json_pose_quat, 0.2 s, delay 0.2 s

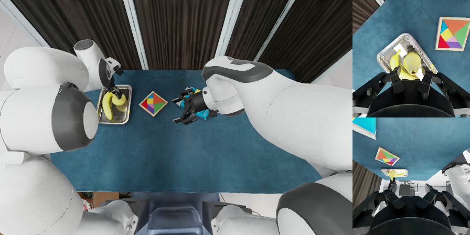R 429 13 216, -7 81 -58, -100 -8 0, 85. L 582 342 93, 1 0 -100, -59 -81 0, 62. Camera 104 -11 869, 41 2 -91, 4 -100 -1
{"right": {"position": [0.429, 0.013, 0.216], "rotation": [0.311, -0.652, 0.603, 0.338], "gripper": 0.085}, "left": {"position": [0.582, 0.342, 0.093], "rotation": [0.001, -0.951, 0.308, -0.002], "gripper": 0.062}}

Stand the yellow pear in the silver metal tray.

{"right": {"rotation": [0.311, -0.651, 0.604, 0.339]}, "left": {"position": [0.583, 0.342, 0.110]}}
